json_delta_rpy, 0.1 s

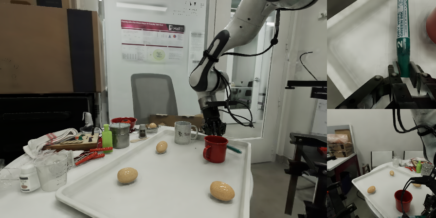R 444 -299 34, -37 35 -86, 65 76 2, 20. Camera 349 492 326, 42 -89 -18, -90 -43 1

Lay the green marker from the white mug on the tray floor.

{"arm": {"rotation": {"roll": 0.0, "pitch": -0.2, "yaw": -0.2}, "grip": 0.00}}
